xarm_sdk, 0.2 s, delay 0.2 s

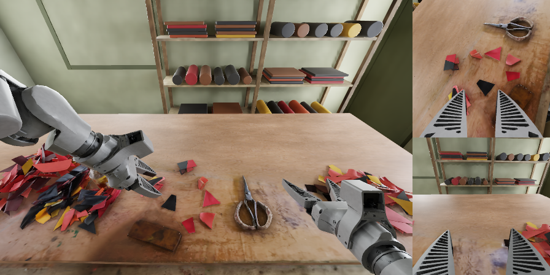R 216 -276 162, 93 -4 -36, -3 -100 3, 119. L 227 190 146, 32 -31 -90, -90 -39 -19, 66. Base. Camera -112 25 568, 81 0 -58, 0 -100 0
right.set_servo_cartesian([216.1, -275.8, 161.7, 175.1, -68.6, 2.8])
right.set_gripper_position(844)
left.set_servo_cartesian([227.5, 189.7, 145.6, -168.0, -23.7, -71.7])
left.set_gripper_position(466)
base.move(0.0, 0.0, 0.0)

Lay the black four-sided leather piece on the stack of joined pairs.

right.set_servo_cartesian([216.1, -275.8, 161.6, 175.1, -68.6, 2.7])
left.set_servo_cartesian([233.3, 179.5, 136.0, -171.7, -20.9, -75.1])
